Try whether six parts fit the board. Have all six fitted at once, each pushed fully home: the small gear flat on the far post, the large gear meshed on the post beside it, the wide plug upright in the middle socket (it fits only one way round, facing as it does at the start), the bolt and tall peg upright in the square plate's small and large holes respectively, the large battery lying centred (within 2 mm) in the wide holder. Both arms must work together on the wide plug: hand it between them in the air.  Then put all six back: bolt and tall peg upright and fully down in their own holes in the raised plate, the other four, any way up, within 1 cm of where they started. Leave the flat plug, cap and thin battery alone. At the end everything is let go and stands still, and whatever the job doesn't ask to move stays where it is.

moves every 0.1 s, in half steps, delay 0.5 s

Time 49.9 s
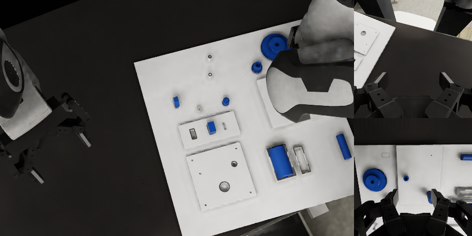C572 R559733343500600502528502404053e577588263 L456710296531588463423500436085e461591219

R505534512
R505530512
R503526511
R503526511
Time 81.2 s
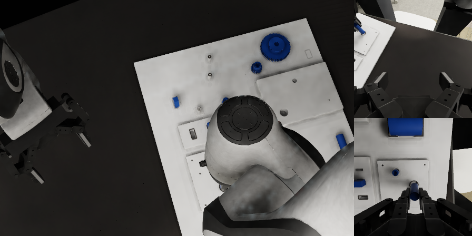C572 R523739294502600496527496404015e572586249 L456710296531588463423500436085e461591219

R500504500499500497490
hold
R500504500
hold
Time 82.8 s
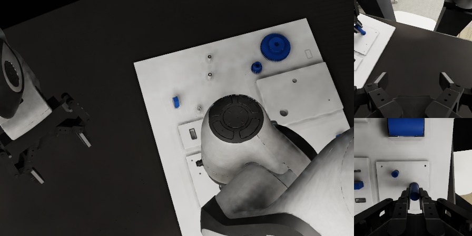C572 R523741294505600495527494404015e570587252 L456710296531588463423500436085e461591219

R500508500509500509490
R502510496509500512490
R502510496509500512490
R502508496509500509490
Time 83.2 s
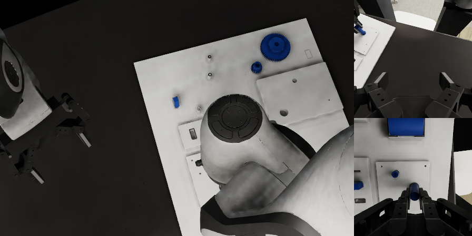C572 R523742295506600495527494404015e569587252 L456710296531588463423500436085e461591219

R501508498507500508490
R501508498505500507490
R501508498503500506490
R501508498504500505490
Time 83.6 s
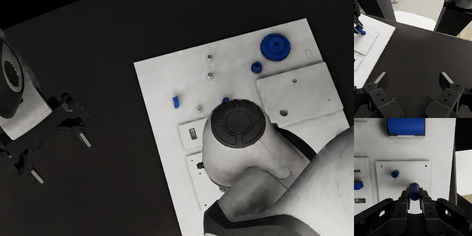C572 R523743294504600497528496404015e569587252 L456710296531588463423500436085e461591219

R501508498504500505490
R501508498504500505490
R501508498504500505490
R501508498504500505490
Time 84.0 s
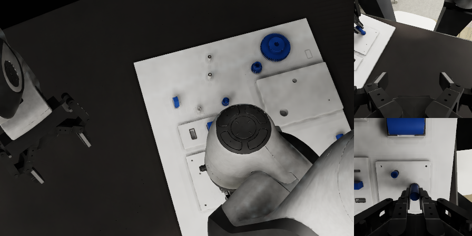C572 R523743294502600498528498404015e569587252 L456710296531588463423500436085e461591219

R501508498504500505490
R500504500504500505490
R500498500504500505490
R500498500504500505525
R500498500504500505525
R500498500504500505525
R500498500504500505517
R501500498503500504508
R505500496
R505500496
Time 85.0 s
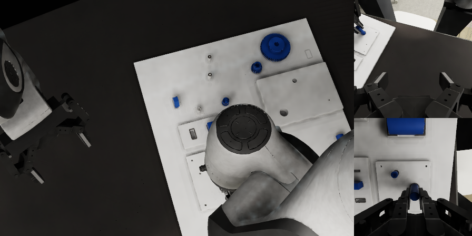C572 R523743294502600498528498404023e569587252 L456710296531588463423500436085e461591219

hold
hold
hold
hold
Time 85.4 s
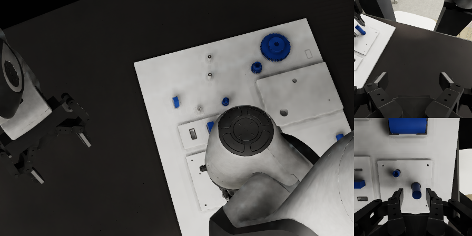C572 R523743295501600500528500404040e569587252 L456710296531588463423500436085e461591219

hold
R498486499
R498474499
R502454505
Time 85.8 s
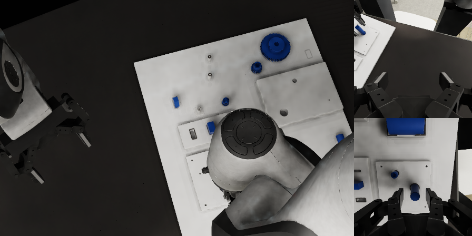C572 R524743294501600500527500404040e569587252 L456710296531588463423500436085e461591219

R507436513
R516444538
R525456564
R530474583
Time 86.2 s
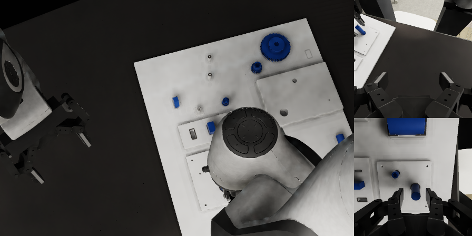C572 R523742295500600500527501404040e571586251 L456710296531588463423500436085e461591219

R534488596
R535498603496500495500
R536504606497498494500
R527510581495498493500
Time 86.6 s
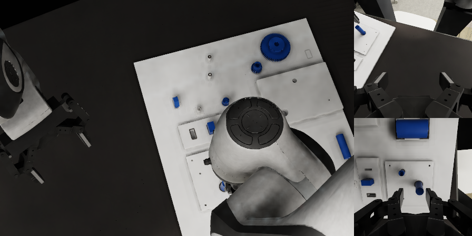C572 R524735299499600502528502404040e575585246 L456710296531588463423500436085e461591219

R527514581496498491500
R527516585496498491500
R531514599496498491500
R528514582493498492500
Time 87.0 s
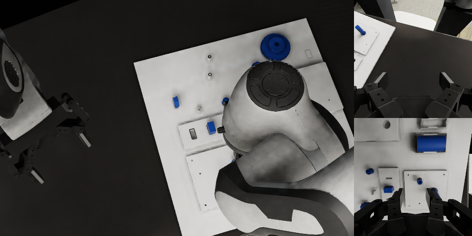C572 R528732311496600502526503404040e577585247 L456710296531588463423500436085e461591219

R531514585493496492492
R533516591493496492492
R534514601495498493494
R528516582495498493500
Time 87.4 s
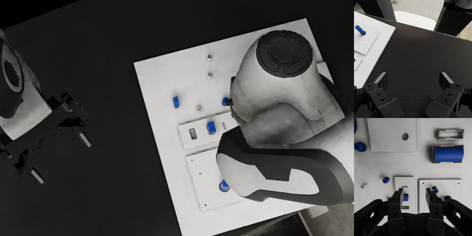C572 R531732320496600503526504404040e575586252 L456710296531588463423500436085e461591219

R529516584495498493500
R530518587495498493500
R532516592495498493500
R528516579492500493500
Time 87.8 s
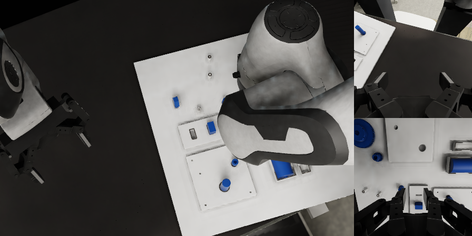C572 R535731333497600503527504404032e573587259 L456710296531588463423500436085e461591219

R525530566492500493500
R520540554492500493500
R518546546493500496500
R515542540493500496500
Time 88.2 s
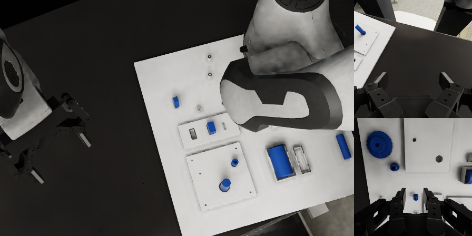C572 R538731344497600504527504404031e572589265 L456710296531588463423500436085e461591219

R512540532495500497500
R510538528
R508538523
R506538522
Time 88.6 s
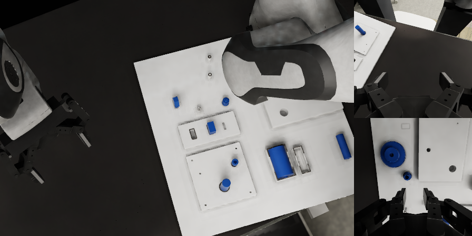C572 R540733351499600503527503404031e570591269 L456710296531588463423500436085e461591219

R506538522
R506536522
R507532520
R506526519
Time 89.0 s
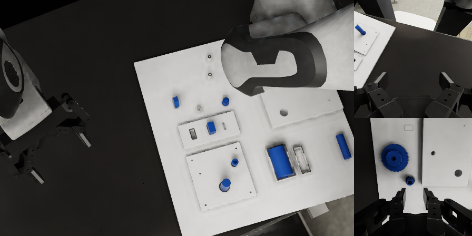C572 R541737353499600501528502404031e568593274 L456710296531588463423500436085e461591219

R506522519
R504518518
R504516518
R505516516
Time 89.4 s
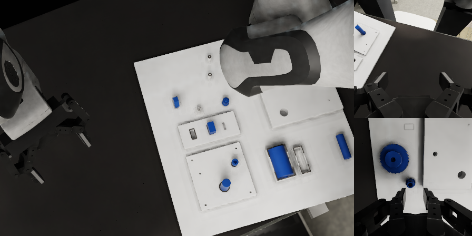C572 R542740354499600501528501404031e567595276 L456710296531588463423500436085e461591219

R504516514
R501514510
R500508504
hold
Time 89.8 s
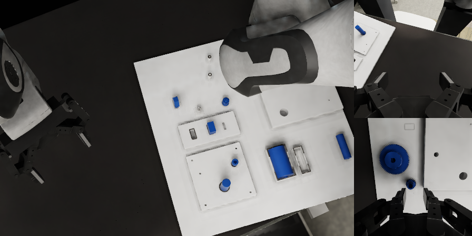C572 R542741354499600501528501404031e567595278 L456710296531588463423500436085e461591219

hold
R499494497
R501494498
R501496498
